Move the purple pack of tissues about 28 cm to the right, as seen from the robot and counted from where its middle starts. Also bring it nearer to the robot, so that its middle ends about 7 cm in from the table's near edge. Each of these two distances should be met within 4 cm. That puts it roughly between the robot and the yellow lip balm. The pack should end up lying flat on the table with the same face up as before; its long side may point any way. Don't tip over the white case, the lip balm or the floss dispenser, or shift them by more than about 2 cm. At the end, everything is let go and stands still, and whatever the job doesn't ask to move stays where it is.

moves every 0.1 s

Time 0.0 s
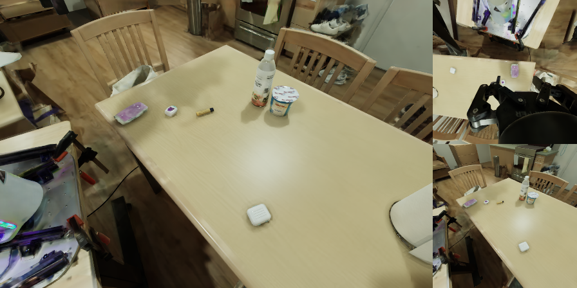C551 R414540373500599487427509567087e345461283

R502512503
R503523507501500500500
R506544513502499500500
R507560518503499500500
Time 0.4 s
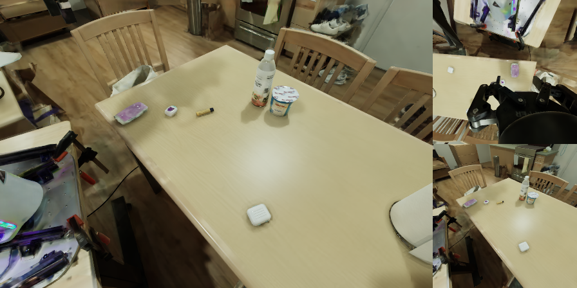C551 R415547375501599488426508567087e347461285

R507575522504499501500
R507583523505499501500
R507587523505499501500
R507588523505500501500
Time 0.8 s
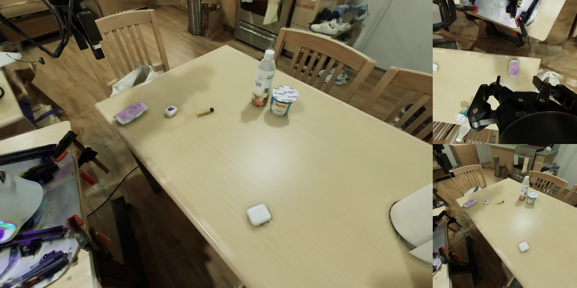C551 R418571380501600492425506566087e356458293

R506588522505500502500
R507588521505500502500
R508581517504501501500
R508574514503501501500
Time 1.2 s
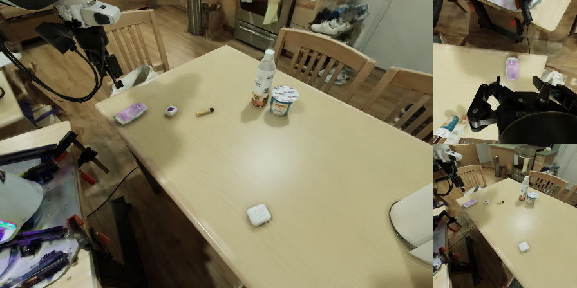C551 R419596385500600497424501565087e370457307

R507560511502500500500
R505549509
R504534507502500500500
R504523507
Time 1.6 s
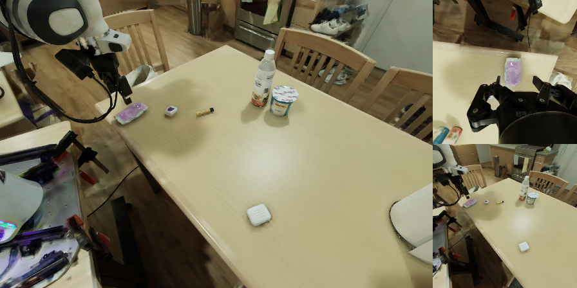C551 R419611387498600499424500565087e382460318

R505512506
R506505505
R507500505
R507499505
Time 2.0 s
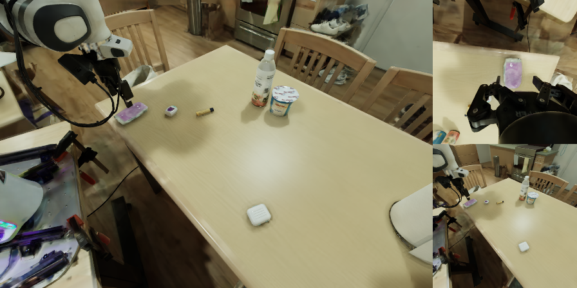C551 R418613387498600499424499565087e385461320

R507498504
R507499504
R506499503
R504500502
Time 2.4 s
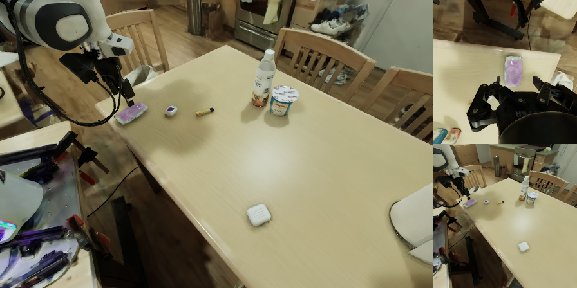C551 R420613388499600500424499565087e385461320

R502501502
hold
hold
hold
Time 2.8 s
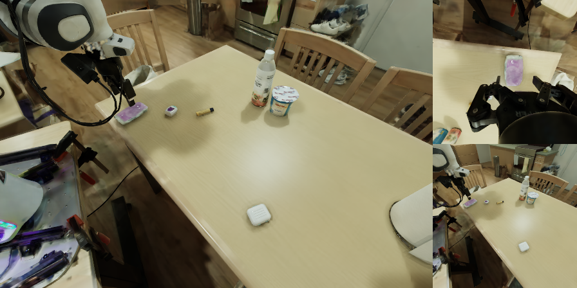C551 R420613388499600500424499565087e386461320

hold
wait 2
R500508501
R500517502
R500529502
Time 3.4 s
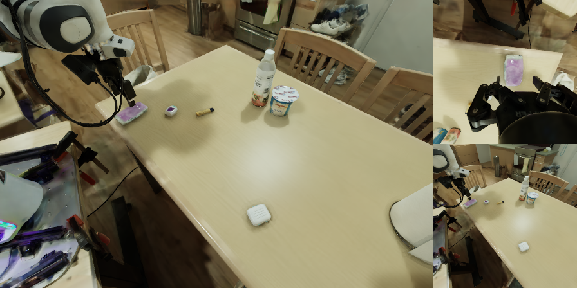C551 R420615388500600500424500565087e388462321

R501539502
R501540502
R500537503
R499528504
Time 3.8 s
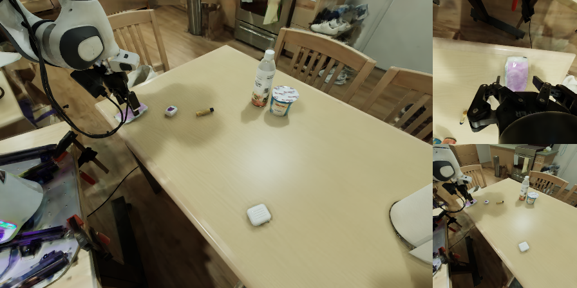C551 R421625388499600500424499565087e396467328

R499520504
R500511504
R500505503
R500501502
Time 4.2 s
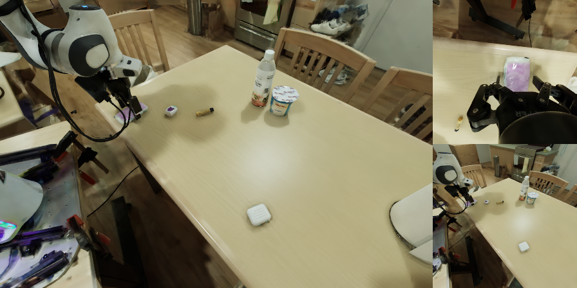C551 R420629389498600500424499565087e399469331

hold
hold
hold
hold
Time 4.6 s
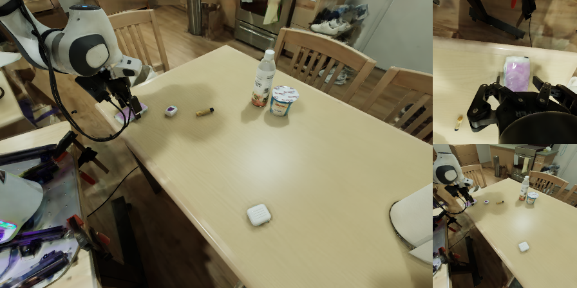C551 R420629389499600500424499565087e398469331

hold
hold
hold
hold
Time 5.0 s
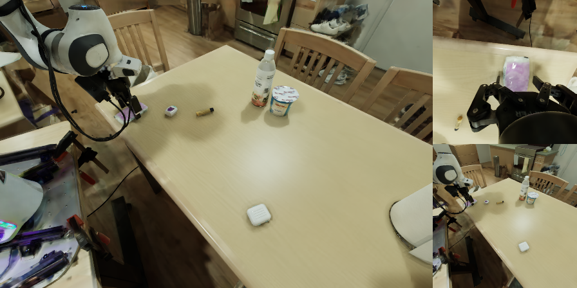C551 R420629389499600500424499565087e398469332

hold
R501499499500499499460
R500499499500499499460
R500499499500499500460
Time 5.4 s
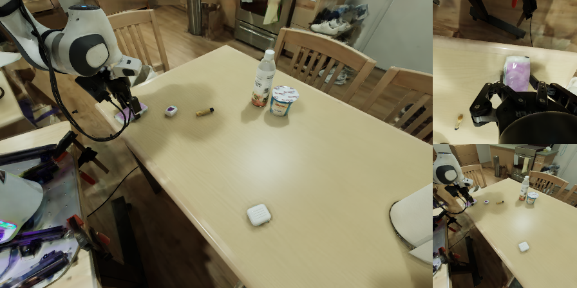C551 R421629389500600500424500565068e398469332

R499499499500500500460
R500499499500500500460
R499499499500500500460
R499497499500500500460
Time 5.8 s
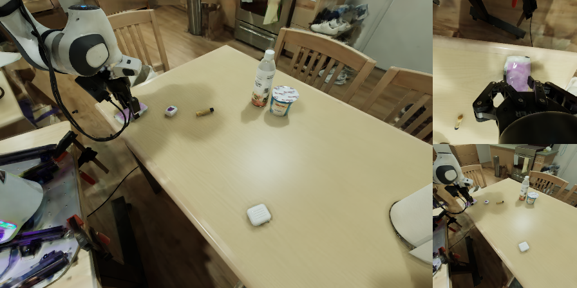C551 R421629389500600500424500565057e398469332

R499494499500500500460
R500483498
R500473498
R508461485
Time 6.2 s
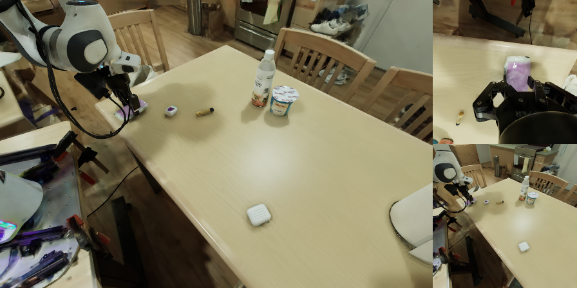C551 R421626391500600501424499565057e396468329

R516453472
R530459452
R540469438
R545482429
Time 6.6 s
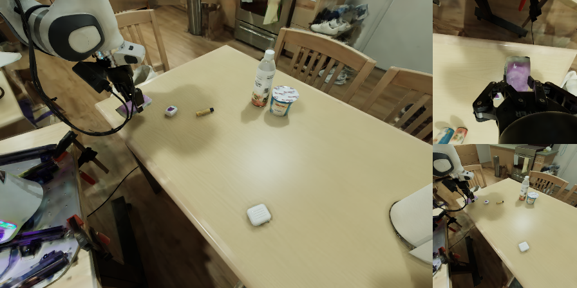C551 R431615381501600501424500565057e390462319

R546493427
R545500428
R545504431
R546506434
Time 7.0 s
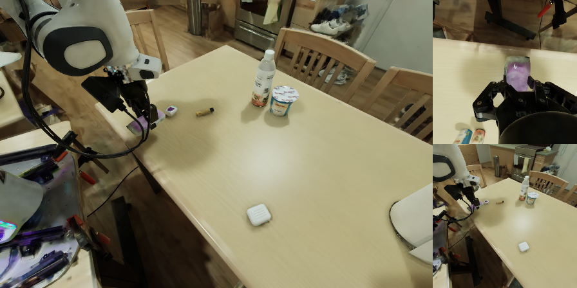C551 R447614360501600500424501565057e391461313

R546508436
R542511443
R538515451
R532517463
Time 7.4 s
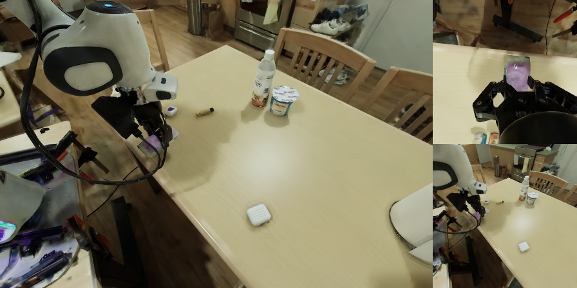C551 R459616342501600499425501566057e395461309

R529518473
R522517482
R517516489
R512512494
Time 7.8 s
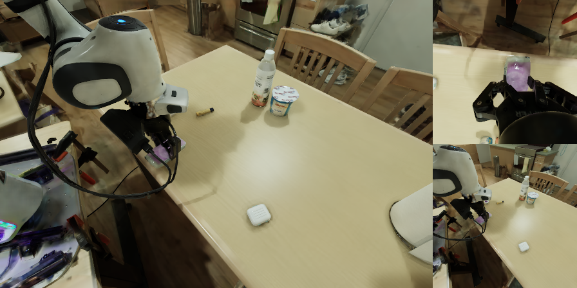C551 R464619336500600499424501566057e400463309

R509510498
R507507499
R506506499
R505506499
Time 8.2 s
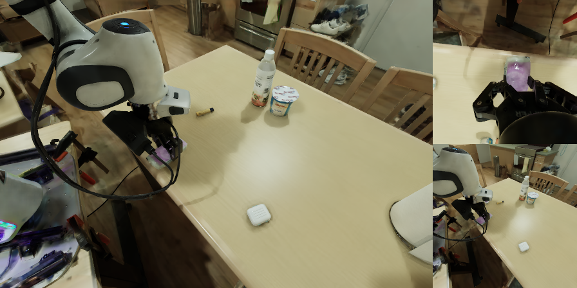C551 R465619336500600499424501565057e401463309

R505506498
R504505499
R503504500
R502503501
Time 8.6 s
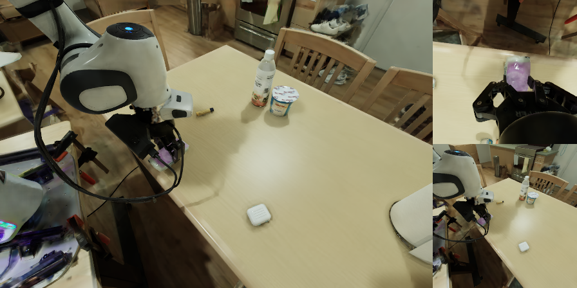C551 R466621335500600500424500565057e403464309

R500501502
R499500502
R499499502
R499498501
